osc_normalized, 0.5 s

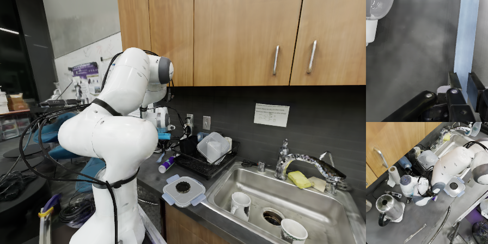R 464 440 164, 3 1 -100, -61 79 -1, 15. Camera -97 -399 638, 65 72 -24, 74 -67 -1

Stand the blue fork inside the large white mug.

[-0.004, -0.002, 0.005, -0.009, 0.007, 0.001, 1.00]
